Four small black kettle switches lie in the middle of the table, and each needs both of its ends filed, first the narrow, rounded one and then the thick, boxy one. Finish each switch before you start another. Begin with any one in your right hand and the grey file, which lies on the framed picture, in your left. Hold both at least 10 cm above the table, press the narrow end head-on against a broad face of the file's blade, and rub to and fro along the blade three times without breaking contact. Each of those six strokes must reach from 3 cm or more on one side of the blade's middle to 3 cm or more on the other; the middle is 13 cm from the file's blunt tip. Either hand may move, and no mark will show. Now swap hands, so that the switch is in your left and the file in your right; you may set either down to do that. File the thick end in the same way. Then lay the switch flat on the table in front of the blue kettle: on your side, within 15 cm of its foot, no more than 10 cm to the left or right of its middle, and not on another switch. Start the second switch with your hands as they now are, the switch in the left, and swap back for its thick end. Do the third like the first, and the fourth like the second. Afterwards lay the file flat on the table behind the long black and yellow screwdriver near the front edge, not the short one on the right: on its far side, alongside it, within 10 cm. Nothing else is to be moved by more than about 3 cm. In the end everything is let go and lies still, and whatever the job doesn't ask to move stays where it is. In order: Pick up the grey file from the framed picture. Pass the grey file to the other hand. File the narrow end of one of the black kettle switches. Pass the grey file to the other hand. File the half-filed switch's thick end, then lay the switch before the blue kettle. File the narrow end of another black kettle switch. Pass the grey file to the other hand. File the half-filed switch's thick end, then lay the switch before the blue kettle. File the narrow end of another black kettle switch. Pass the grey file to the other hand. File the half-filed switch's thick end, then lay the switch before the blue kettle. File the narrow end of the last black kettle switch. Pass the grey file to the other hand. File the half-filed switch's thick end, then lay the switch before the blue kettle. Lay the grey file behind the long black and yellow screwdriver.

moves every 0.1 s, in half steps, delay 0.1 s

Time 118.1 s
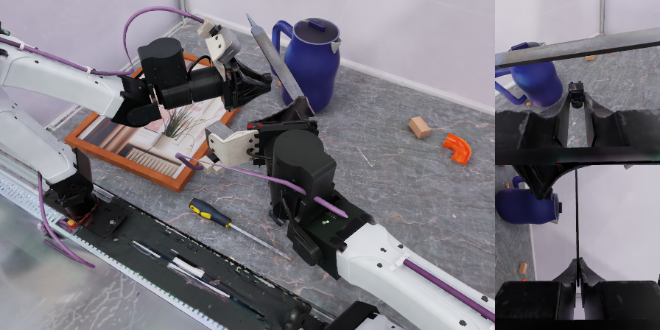C551 R515600370493500600499400500004 L506616400595495531532513406019

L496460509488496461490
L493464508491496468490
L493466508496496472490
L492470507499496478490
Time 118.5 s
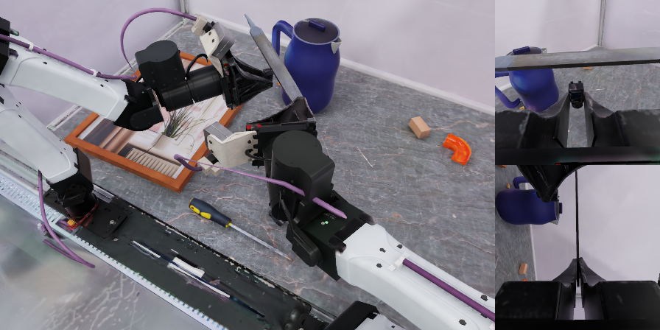C551 R514600370493500600499400500004 L507614401594488533533504406018

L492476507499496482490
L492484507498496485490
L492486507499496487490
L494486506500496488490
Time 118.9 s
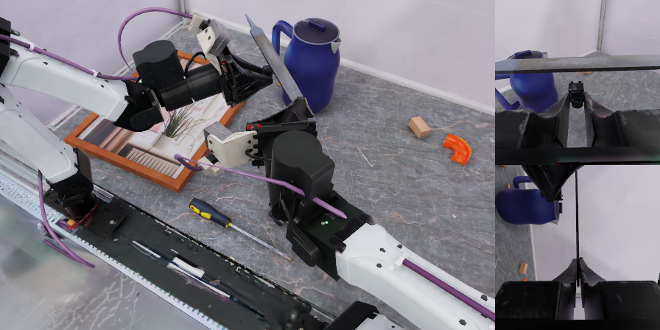C551 R514600370493500600499400500004 L506612401593485533534502406018

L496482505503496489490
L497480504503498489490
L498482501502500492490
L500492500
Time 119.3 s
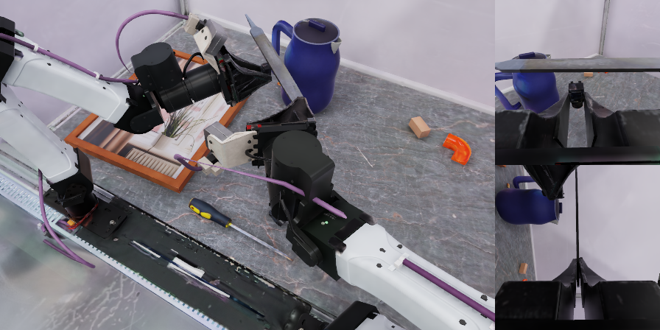C551 R514600370493500600499400500004 L506611402592481535536501407018

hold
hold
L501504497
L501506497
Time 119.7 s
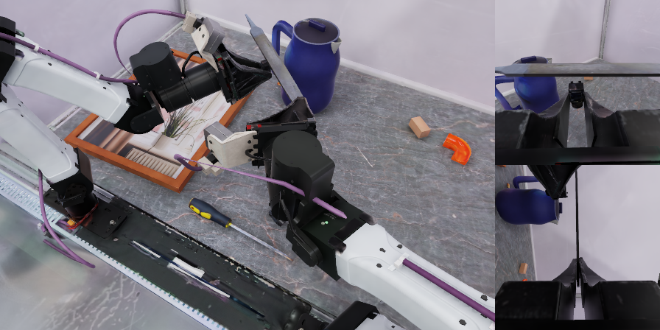C551 R514600370493500600499400500004 L506610402591479535536500407018

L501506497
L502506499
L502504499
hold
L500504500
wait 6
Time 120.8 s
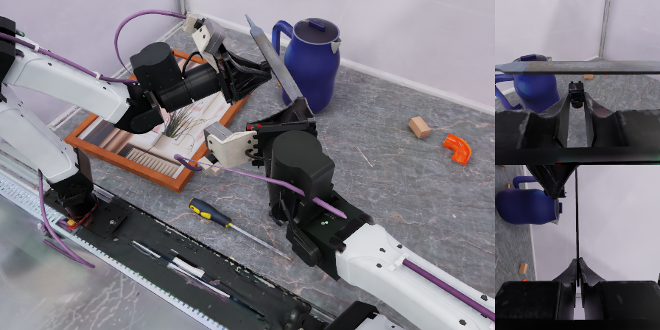C551 R514600370493500600499400500004 L506610402591480535536500407018

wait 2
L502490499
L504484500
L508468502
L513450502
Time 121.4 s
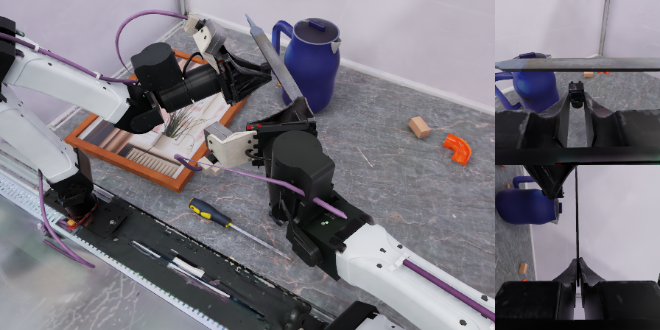C551 R514600370493500600499400500004 L506612402592482535536500407018

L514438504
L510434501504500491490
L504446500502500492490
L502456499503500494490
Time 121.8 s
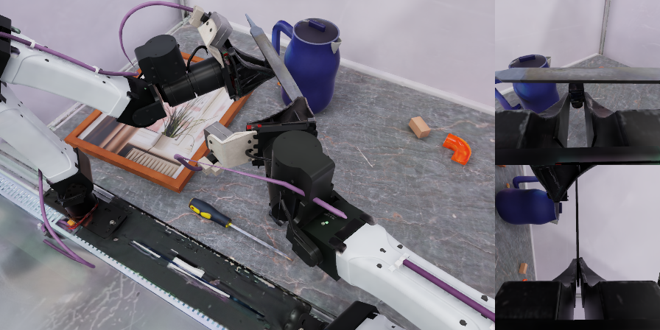C551 R514600370493500600499400500004 L508609403592483535536500407018

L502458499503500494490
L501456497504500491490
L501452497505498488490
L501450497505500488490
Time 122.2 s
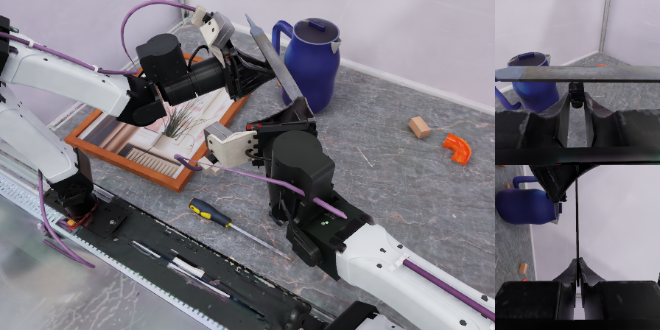C551 R514600370493500600499400500004 L508610403592485535536500407018

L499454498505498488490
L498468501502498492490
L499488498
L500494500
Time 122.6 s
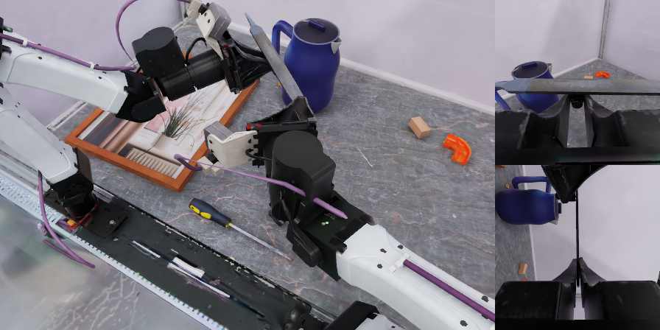C551 R514600369493500600500400500004 L508605403592481535536500407018

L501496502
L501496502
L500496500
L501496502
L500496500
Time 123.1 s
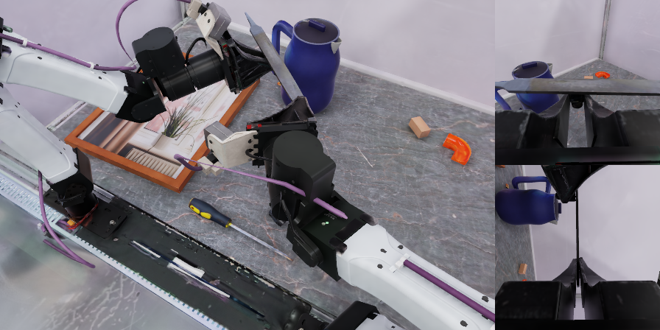C551 R514600369493500600500400500004 L508604403592481535536500407018

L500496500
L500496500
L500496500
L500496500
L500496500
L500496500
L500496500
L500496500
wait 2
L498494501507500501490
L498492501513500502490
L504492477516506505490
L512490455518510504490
